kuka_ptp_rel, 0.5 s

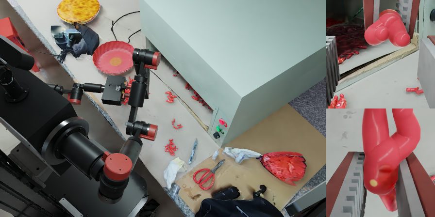R joints 153 -111 -99 -64 -5 122 -106, 444 -107 164, 12 0 -99, 80 59 10, 12. L joints -92 -88 149 -88 16 -2 -15, 427 -66 151, 50 -86 -1, -86 -50 -6, 35. Camera -122 -639 1248, 43 33 -84, 61 -79 0

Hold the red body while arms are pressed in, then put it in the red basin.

R: PTP_REL {A1 0.21, A2 -0.22, A3 0.01, A4 0.12, A5 -0.10, A6 0.06, A7 0.16}
R: GRIP(7.2)
L: PTP_REL {A1 -0.72, A2 0.28, A3 0.54, A4 0.17, A5 -0.19, A6 0.03, A7 -0.20}
L: GRIP(25.9)
